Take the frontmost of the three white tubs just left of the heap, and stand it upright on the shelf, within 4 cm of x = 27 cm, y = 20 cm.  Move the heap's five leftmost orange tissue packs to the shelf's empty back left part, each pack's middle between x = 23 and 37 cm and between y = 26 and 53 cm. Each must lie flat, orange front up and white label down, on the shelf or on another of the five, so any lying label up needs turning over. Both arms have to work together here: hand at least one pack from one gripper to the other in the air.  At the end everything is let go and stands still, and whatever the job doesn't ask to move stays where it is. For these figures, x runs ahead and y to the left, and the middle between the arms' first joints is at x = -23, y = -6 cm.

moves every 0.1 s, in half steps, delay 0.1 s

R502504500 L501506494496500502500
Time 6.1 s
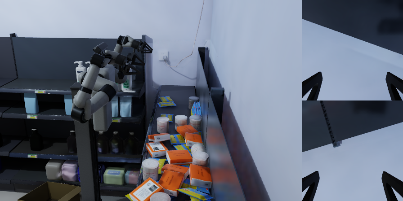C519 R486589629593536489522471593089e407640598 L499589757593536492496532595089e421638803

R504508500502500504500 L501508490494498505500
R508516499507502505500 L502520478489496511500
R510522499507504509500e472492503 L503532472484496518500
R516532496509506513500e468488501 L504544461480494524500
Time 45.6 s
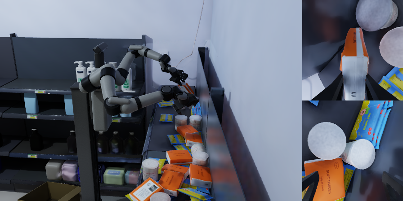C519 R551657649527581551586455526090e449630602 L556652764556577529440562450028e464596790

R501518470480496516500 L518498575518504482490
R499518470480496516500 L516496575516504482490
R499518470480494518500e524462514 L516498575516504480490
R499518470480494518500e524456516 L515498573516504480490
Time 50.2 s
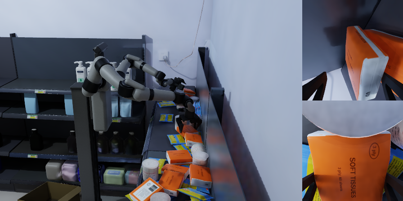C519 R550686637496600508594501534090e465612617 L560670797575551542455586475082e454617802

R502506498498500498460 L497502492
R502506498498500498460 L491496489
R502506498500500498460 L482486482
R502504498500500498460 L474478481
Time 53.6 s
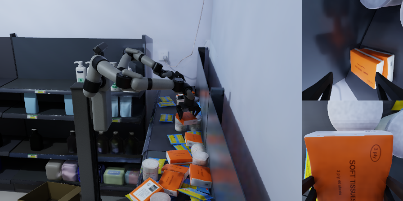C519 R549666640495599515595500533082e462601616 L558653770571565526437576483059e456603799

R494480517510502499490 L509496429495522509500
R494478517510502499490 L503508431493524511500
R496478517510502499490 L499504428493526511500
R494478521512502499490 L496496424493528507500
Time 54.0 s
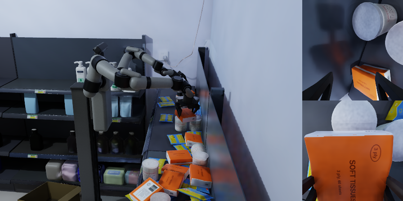C519 R547663644495598521595498532082e461599615 L559653758571569514431572490059e458600797

R494480521512502499490e494482503 L492490424492530503500
R494482521510500499490e494482503 L488488425490534501500
R496482521508500499490 L485486429490534499500e485520514
R496484522510500499490 L485484433491534495500
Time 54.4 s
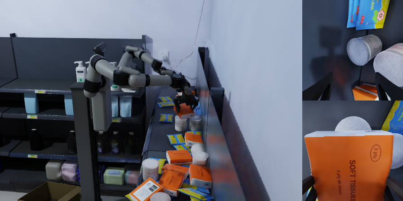C519 R545658649495595529595496531082e459597615 L557650741570571492429570503059e457600797

R494484523510500499490 L479486434491536493500
R496484524510500499490 L471502437492536497500
R499488526510500499490 L472496443491536495500
R499488526508500499490 L472492445493536493500e482540516
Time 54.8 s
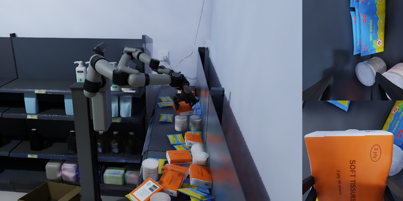C519 R544655653494593536595494531082e458596615 L553646727569565470437575517059e454604800

R497492528508500499490 L468494447493536493500e482544516
R499492528508498499490 L467496449493536491500
R499494528508498499490 L469496453493536491500
R499496530506498499490 L469492453493536489500
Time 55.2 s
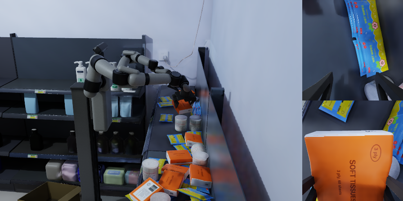C519 R543654657494592540595493531082e459596615 L547644718564560452446579528059e451609802

R499500532506498499490 L467490453495536488500
R499502532506498501490 L469490457495534488500
R499504534506496501490 L469490457495534488500
R500504536506496499490 L469492457497536488500
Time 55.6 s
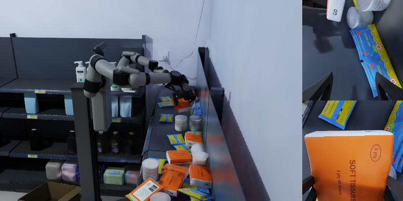C519 R543652663493590543594492532082e459596615 L539640707553552433465585539059e451610802

R497504534504496500490 L469496455499534488500
R497504534504496502490e509496511 L473496454499532488500e521492486
R492498539 L487508455497522494500
R490492541 L502516460498512498500
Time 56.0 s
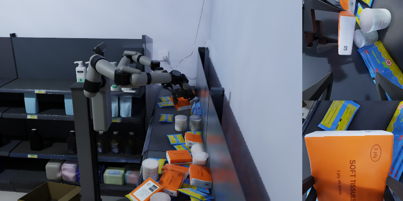C519 R542652670490589545594493535082e461596617 L534639698542548423480588544059e455608800

R493488535 L504522463500508500500
R493490531502498498490 L503516470
R494498525 L504512476500504498500
R494500521 L504508481
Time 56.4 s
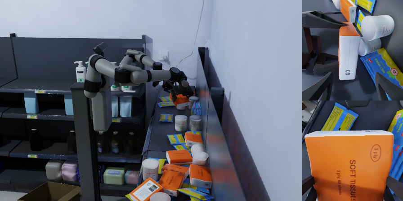C519 R541650675491588546593492535082e461595618 L535642693539548422482588545059e460605796

R496500519 L505508485498502500500e516480484
R496500517 L505506487e515478484
R497500514500498500490 L503508488500504500500
R497500514 L500498484
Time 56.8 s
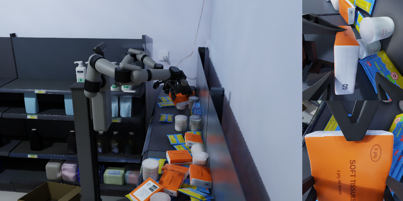C519 R540649677491588546593492535082e461594618 L536645690538548421482588545059e462603794

R497500514 L503500488
R497502508 L501500490498502500460
R497502506 L501498494498502500460
R498504504 L502498498498500500460
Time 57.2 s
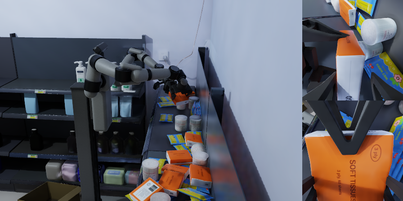C519 R540648679490588546593492536082e461594619 L536644688538547420484588545038e464602792

L502500500500500500472e504490496
L502502498500500500472e504490496
R500502502 L502504500500500502472
hold
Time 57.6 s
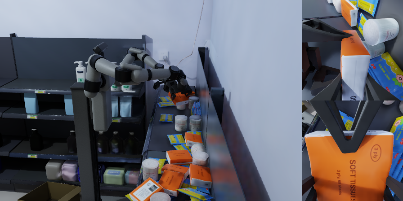C519 R540649679490588546593492535082e461594619 L536644688537547420485588545029e464601792

hold
hold
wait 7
R500498502502502500514
R502494500502504500509
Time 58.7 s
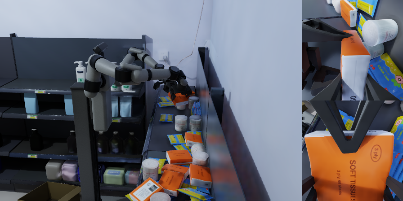C519 R539649679490588546593492535082e461594619 L536645688537547420484588545029e464601792

R503482492500508502508
R502472480498510502500
R502466462498514502500 L498500504502498498490
R501462450498516502500 L501500508502496500490
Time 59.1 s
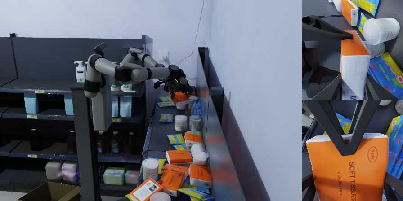C519 R540646679492588548595492530089e459592618 L536644688538546420484589543029e464601792

R499474432496520502500 L508502523502488504490
R494490422496520502500 L518502538503480506490
R490510417498522504500 L521494552499474506490
R486520421498522504500 L524490560499472506490
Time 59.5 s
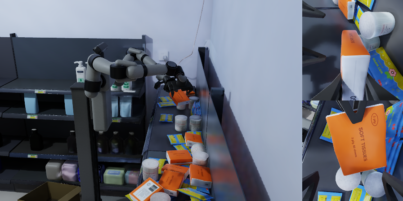C519 R540641669498588548598491520089e455589615 L538645693543549424477587543029e461602794

R484524419497524506500 L527490566499468508490
R484524419497528506500 L527490566499468508490
R486522419497530506500 L525488566501468506490
R486520419498530504500e461506472 L525490568501468506490
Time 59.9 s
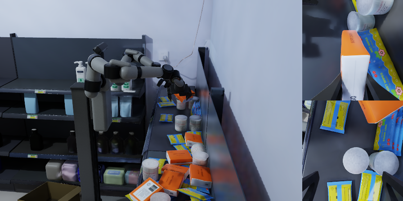C519 R537645655505588547600494502089e447588610 L544645708557553437461585536029e454607800

R484518419498532504500e461506472 L523490566501468506490e472536517
R482524419499532506500 L525492566501468508490e475536515
R482526417497532508500 L523492564501468506490
R482526421499532508500 L523504572501468508490
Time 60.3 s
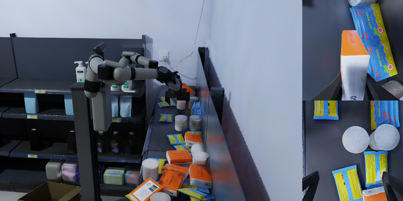C519 R536646643513588545598494484089e441587607 L548642719566556450452583529029e450611803

R482524423499532506500 L521500570503468506490
R480526422499532506500 L519498566503470506490
R478526420499532506500 L517498565502470504490
R478526422499532506500 L519496566504470504490
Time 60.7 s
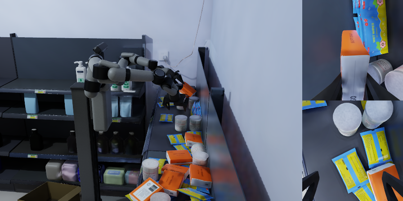C519 R534649630520589541593496463089e435587605 L552645733572561467441579518029e448614804

R480526422499530506500 L519494566504470502490
R480526424499530508500e480512484 L519494566504472500490e496510500
R478528422499532508500e480514484 L519494570506472497490e496512500
R478528418499534506500 L517498573506470497490
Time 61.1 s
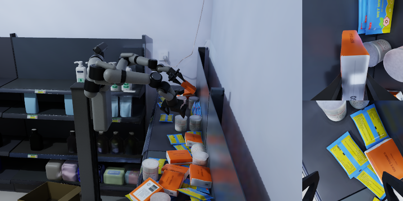C519 R531653615527590535582497443089e431587603 L557642748577562486439579507029e447615804

R476526422499532506500 L511512571504470502490
R478524424501532506500 L513508571506472499490
R478524420501532506500 L513504573506472495490
R478526418499532508500 L511506571506472495490
